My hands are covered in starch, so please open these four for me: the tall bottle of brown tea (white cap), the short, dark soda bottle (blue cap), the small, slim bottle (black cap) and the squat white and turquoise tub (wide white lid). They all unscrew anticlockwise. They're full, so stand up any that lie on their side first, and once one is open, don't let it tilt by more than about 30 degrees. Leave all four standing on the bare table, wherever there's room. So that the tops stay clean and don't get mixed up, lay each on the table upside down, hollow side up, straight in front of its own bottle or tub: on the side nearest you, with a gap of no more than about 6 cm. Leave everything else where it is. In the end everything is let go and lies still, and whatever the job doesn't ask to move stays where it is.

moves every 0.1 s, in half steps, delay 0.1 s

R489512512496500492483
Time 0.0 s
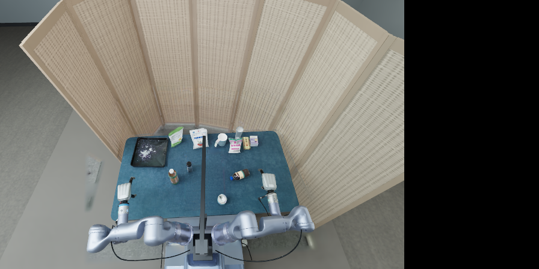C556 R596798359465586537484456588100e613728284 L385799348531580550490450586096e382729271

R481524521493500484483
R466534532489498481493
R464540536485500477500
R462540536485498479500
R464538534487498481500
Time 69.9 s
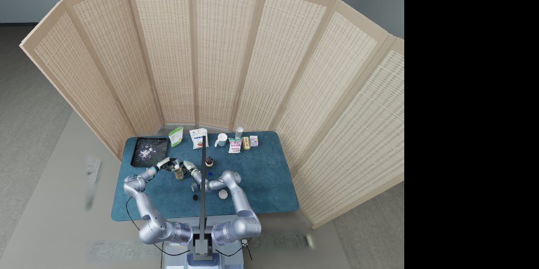C556 R456819381416543467463500593052e540741340 L454797382594501467533501594028e413736330

L500500500500500500476
R500500500500502502490 L500500500500488500490
R500500500500504502490 L500500500500478500490
R500500500500506500490 L500498500498468500490
R500500500498506500490 L500498500498462500490
R500500500498506500490 L500498500498460498490
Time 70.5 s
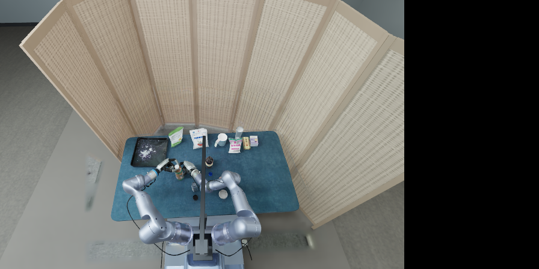C556 R456819381415543469465500594052e540741339 L454797382599502484516500599028e413731331

R500500500500506500490 L500498498498460498490
R500500500500506500490 L500498498498460498490
R500500500500508500490 L500498498498462498490
R500500500500508500490 L502500498500462498490
R500500500500506500490 L502498498500460498490
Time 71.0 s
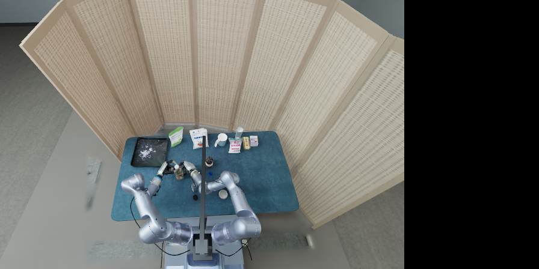C556 R456819381413542473471500596052e538741339 L453797382597503522478499598028e413730331

R500500500500506500490 L502498496498460496490
R500500500500506500490 L502498496498462496490
R500500500500508500490 L504498496500462498490
R502500500502508500490 L504498496500460498490
R502500500502506500490 L506498496500460496490e521562489
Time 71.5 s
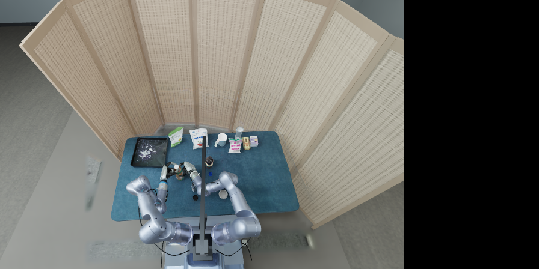C556 R456819381412543477475500597052e536742339 L453796382586503552448499586028e417738331

R500500502500506500490 L506500496500462496490e525564487
R500500500500506500490 L504500496500462496490
R500500500500506500490 L504502496500462498490
L504500496498476498490
L504494496498492498490
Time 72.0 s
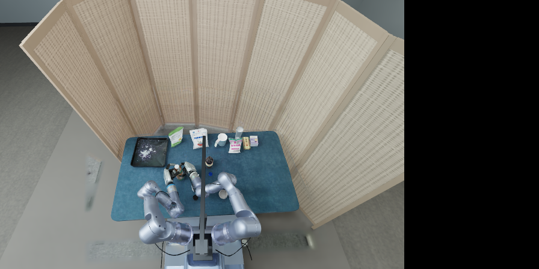C556 R456819381411543481480500598052e535743338 L454795382564501577423499564028e424751330

L504494496
L504496498e490504494
Le490506494
hold
L502502498
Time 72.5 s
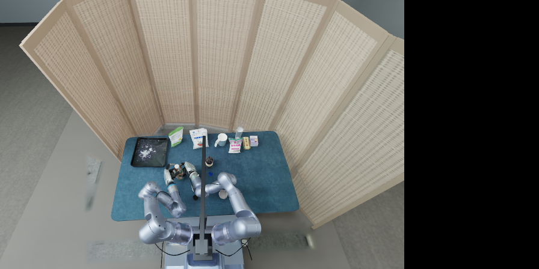C556 R456819381411543482480501598052e535743338 L454794382563501578422499563028e425753329

hold
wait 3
L502480498
L502458498
R498500500500500500539 L500464496500508506490
R498500498500500502539 L496480492499516514490
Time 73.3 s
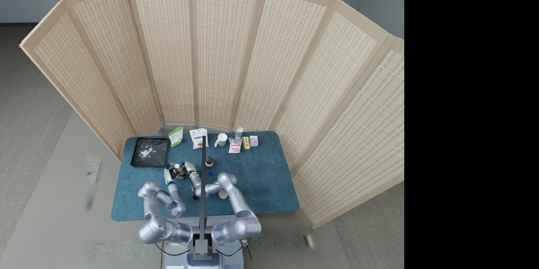C556 R456819382411543482481500598052e535743338 L455790381564502577423500564028e424750330

R498500498500500502527 L499490482497524520490e468476497
R498504494498498500507 L501490478497528524490e464472496
R512496497 L499494476499530524490
R528488501 L501496474499530526490
R538480508 L501500474499530528490
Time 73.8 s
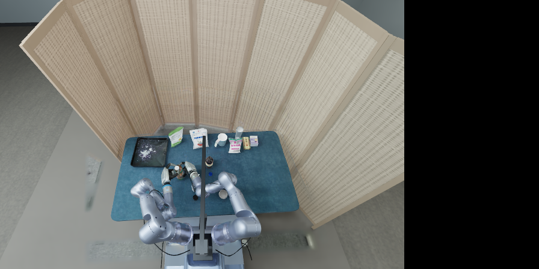C556 R457818382411542482480500598078e536742339 L455788375578517560441489580028e417743330

R539478512 L503502474501530526490e468476491
R538478510 L503506476501530528490e463480484
R536480508 L499510476501528526490
R532482507 L499512478501528528490
R530484507 L499514480503528528490
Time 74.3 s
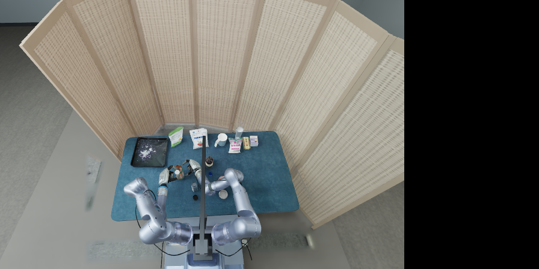C556 R466813383411542482480500598078e544736341 L456790369584538538468478592028e412736330

R528486507 L501514484503528528490e474474489
R528488507 L499516484503528530490e471472487
R526490505 L497516486503526528490
R524490505 L497518488503526528490
R520492503 L498518492505528528490
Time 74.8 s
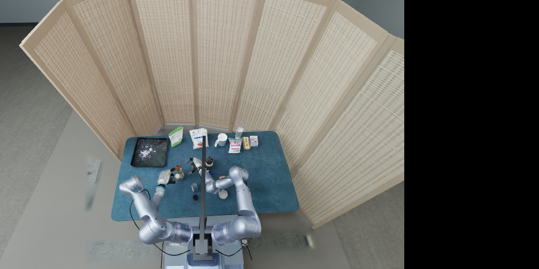C556 R472809385411542482480500598078e550732342 L456795364578559519497473596028e410730329

R520492503 L496518494507528530490e500474502
R520498503 L496520496507528530490e500478502
R520500505 L496518498507526528490
R512506501 L496520500509528528490
R504508500 L496518500509528528490
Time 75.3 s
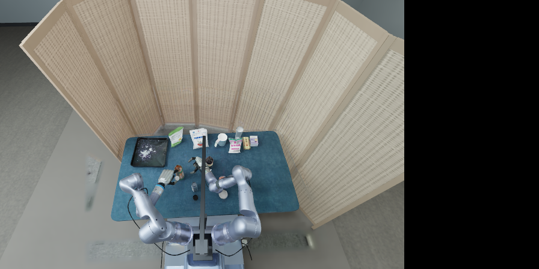C556 R476808386411542482480500598078e553730342 L455800362563577505528471592028e412724331

R502508498 L494520500511528529490
R502504500 L494518502513528527490
L492520498513528527490
L490522496513528527490
L490522494515526527490
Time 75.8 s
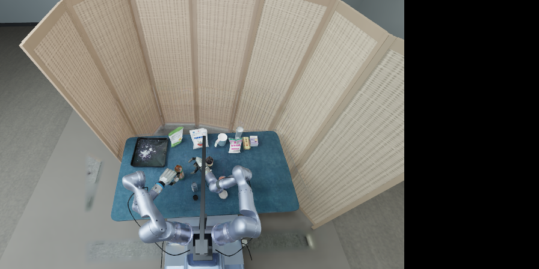C556 R477809386411542482480500598078e554731342 L453805362542591501556473578028e415723333

L488520493515526527490
L490520494515526525490
L488522493517526525490
L492524492519526525490
L492524494519526523490
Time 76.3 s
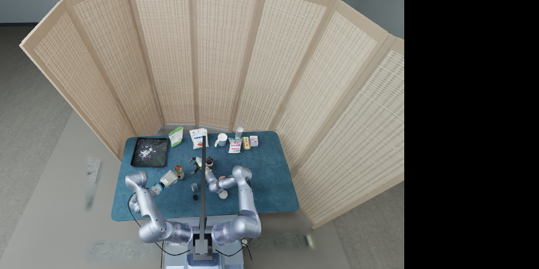C556 R477809386411542482480500598079e553731342 L450811361520598508578480559028e417726334

L496524496519524523490
L496526498521524523490
L504530498521524521490e500530496
L506532502523524521490
L510534504523522521490
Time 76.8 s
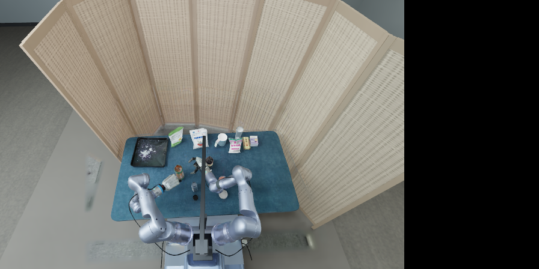C556 R477809386411542482480500598079e554731342 L449818361502597525592489538028e419733334

L512534507523522521490
L514536507523520519490
L514536507527520519490
L514536503527520519490
L512536503527520517490
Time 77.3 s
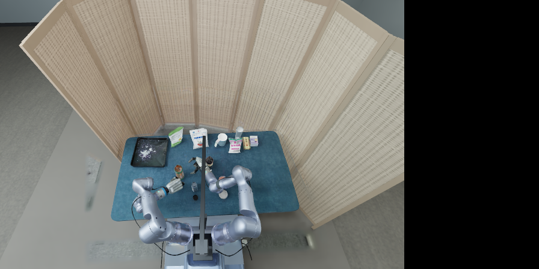C556 R477809386411542482480500598079e554731342 L452826363491588548598501518028e422743332

L510536502527518517490
L508536500527518517490
L508534498527518515490
L506532496525516513490
L506530494522512511490
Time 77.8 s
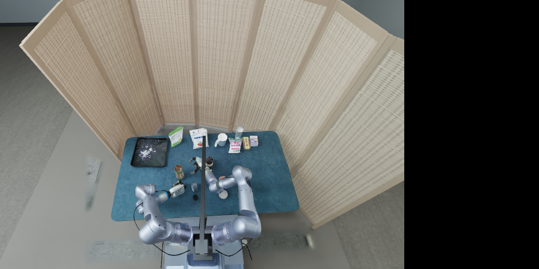C556 R477809386411542482480500598079e554731342 L454835364488571570599513503028e423754327

L504524496520510509490
L502516498512506507490
L500512498508506504490
L500512500510506504490
L500516496510506504490
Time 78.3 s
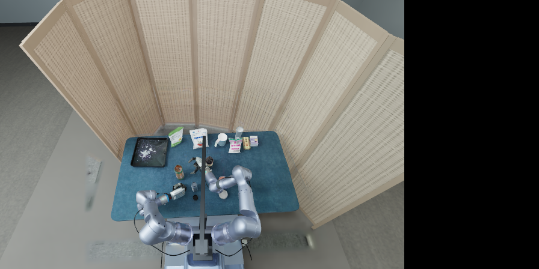C556 R477809386411542482480500598079e554731342 L455839364490560579598520498028e422762321

L502516494508506504490
L500516496506506504490e487514477
L500510498e487508483
L498504500502500500536
L498500500502500500536
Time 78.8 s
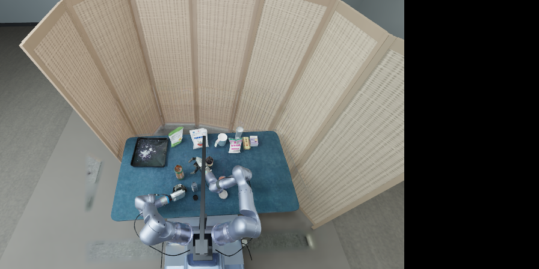C556 R477809386411542482480500598079e554731342 L455843363491556583597523495029e421765316

L498500500500500500525
L500500500500500500507
hold
hold
hold
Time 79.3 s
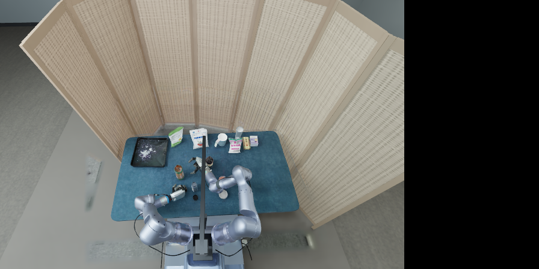C556 R477809386411542482480500598079e554731342 L455843364491556583597522495052e420765316

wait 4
L498478500
L496458500
L484436503
L472426503
L462430504
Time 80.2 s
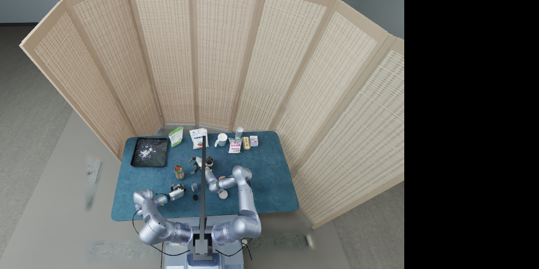C556 R477809386411542482480500598079e554731342 L453834363491556583597523496052e419758322

L456440504
L452454502
L452460500
L454468498
L456472498
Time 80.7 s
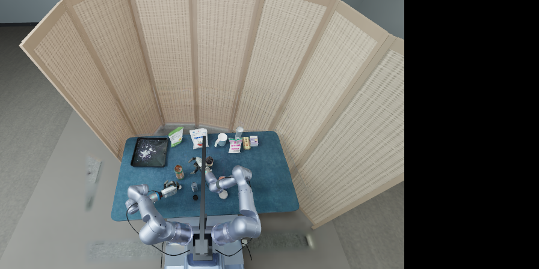C556 R477809386411542482480500598079e554731342 L442821363491555583597522495052e413748325

L458476500
L460480500e469480487
L464482498e469482485
L466484498
L470486501
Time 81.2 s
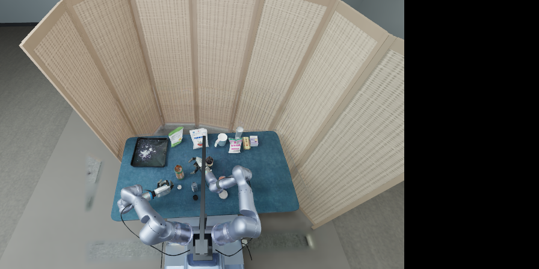C556 R477809386411542482480500598079e554731342 L432816363491556583597523495052e407744323

L472486501
L482492499
L484492499
L484492499
L486494499
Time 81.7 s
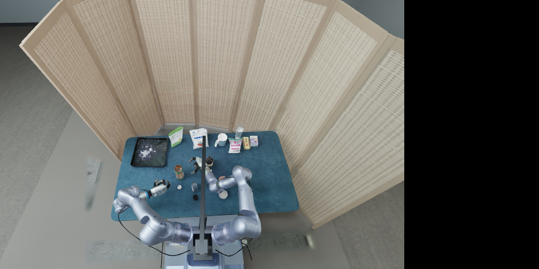C556 R477809386411542482480500598079e554731342 L427813363491555583597522496052e404743321

L488496497e484488489
L488494497e483488487
L486494501
L488494501
L486494499
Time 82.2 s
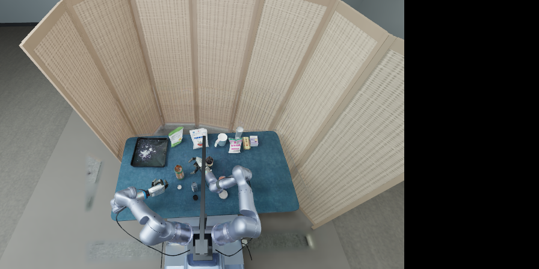C556 R477809386411542482480500598079e554731342 L424812363491555583597523495052e401742319

L492496500
hold
hold
hold
hold
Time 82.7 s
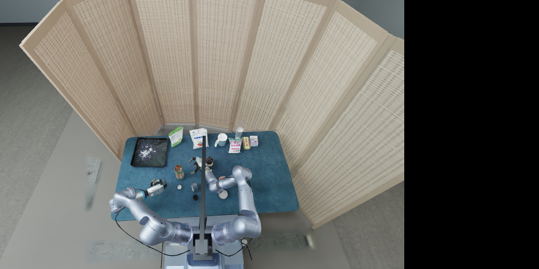C556 R477809386411542482480500598079e554731342 L422812363491555583597523496052e401742318

hold
hold
hold
hold
hold
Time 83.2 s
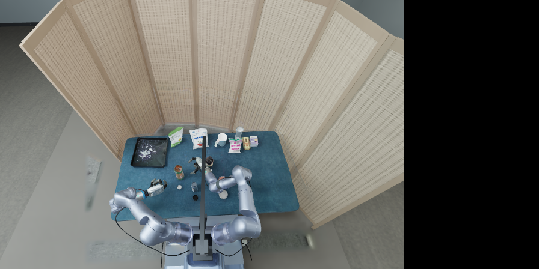C556 R477809386411542482480500598079e554731342 L423812363491555583597523496052e401742318

hold
hold
hold
hold
hold
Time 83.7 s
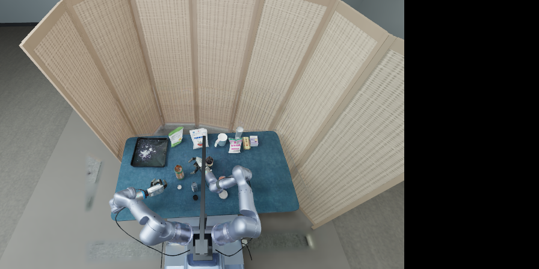C556 R477809386411542482480500598079e554731342 L423812363491555583597523496052e401742318

done
